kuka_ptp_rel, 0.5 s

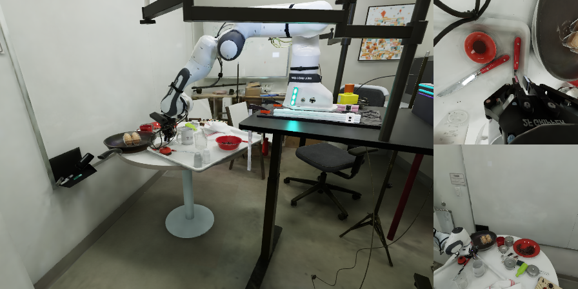R joints 24 89 -16 -62 36 163 93, 727 119 50, 27 0 -96, 95 -18 26, 16. Camera -173 1008 473, 49 -80 -35, -86 -52 -1

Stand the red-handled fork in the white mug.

PTP_REL {A1 -0.21, A2 1.45, A3 -0.01, A4 1.56, A5 -0.26, A6 -0.05, A7 0.48}
GRIP(15.4)
